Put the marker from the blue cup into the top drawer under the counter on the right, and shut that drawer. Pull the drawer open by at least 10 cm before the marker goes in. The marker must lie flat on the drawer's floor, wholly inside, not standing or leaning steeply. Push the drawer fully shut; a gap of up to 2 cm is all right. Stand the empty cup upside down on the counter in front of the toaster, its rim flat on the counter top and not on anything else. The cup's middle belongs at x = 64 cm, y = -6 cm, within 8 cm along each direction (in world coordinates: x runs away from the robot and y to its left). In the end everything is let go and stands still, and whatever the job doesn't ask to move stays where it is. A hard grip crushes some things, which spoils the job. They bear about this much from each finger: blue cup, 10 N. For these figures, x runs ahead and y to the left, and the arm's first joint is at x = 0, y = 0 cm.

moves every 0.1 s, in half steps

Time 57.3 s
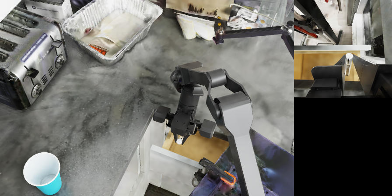C555 R529755386488591460407504537015

R504524506511500496500
R506526507511500496500
R507526509511498494500
R505526509511498494500
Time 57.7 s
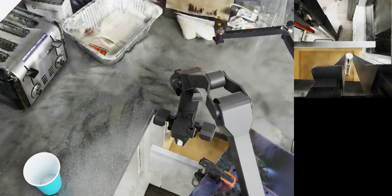C555 R530760388491594467407504536015

R505526509511500494500
R506528507511500496500
R506528507512500497500
R506528507512500497500
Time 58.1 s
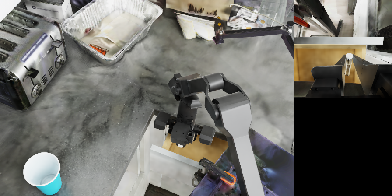C555 R531765389494597475407504537015

R505528509511500494500
R505526509511502494500
R505528509513502495500
R506530507512502497500
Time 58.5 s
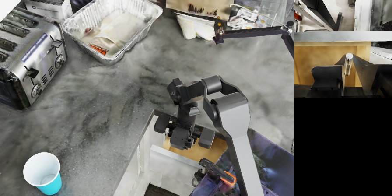C555 R532770391497599484407504538015

R507530509512500497500
R508530508513502495500
R506530507513502495500
R503526508511502496500
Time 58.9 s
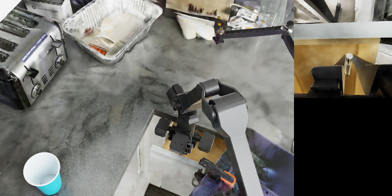C555 R533776393500600493408503539015

R504522506508500497500
R504524506508500497500
R504518502
R502514501
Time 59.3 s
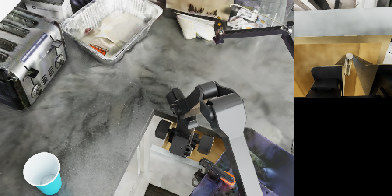C555 R534780394502600497408503539015

R500514500
R500520500
R500520500
R501514498
